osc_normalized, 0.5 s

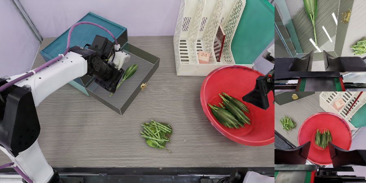R 280 -361 216, 56 48 -68, 64 -77 -2, 71. L 373 129 87, 28 -27 -92, -61 -79 4, 34. Camera -7 4 707, 50 2 -86, 1 -100 -2

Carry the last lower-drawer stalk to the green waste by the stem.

[0.002, 0.000, -0.005, 0.001, 0.005, 0.001, -0.66, 0.000, 0.001, -0.065, 0.001, -0.003, 0.073, 0.22]
